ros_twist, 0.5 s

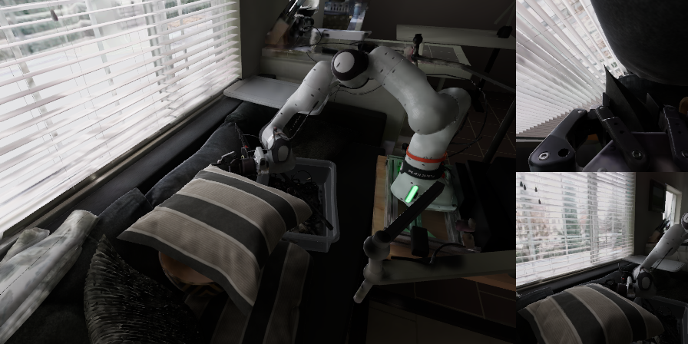R 737 176 353, 77 64 7, -25 39 -89, 48. Camera 219 1042 1080, 29 -75 -59, -93 -36 0

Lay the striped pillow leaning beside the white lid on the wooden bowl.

twist: {linear: {x: 0.017, y: 0.011, z: 0.002}, angular: {x: 0.00, y: 0.00, z: -0.02}}
gripper: {position: 0.015}
